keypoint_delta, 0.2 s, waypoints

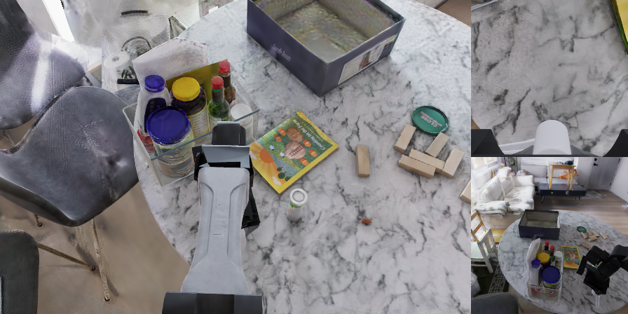R -7 718 275, 0 99 15, 98 -3 20, 41. Camera 769, 0 85 53, 100 0 0

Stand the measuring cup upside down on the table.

R502509496507498499485501495
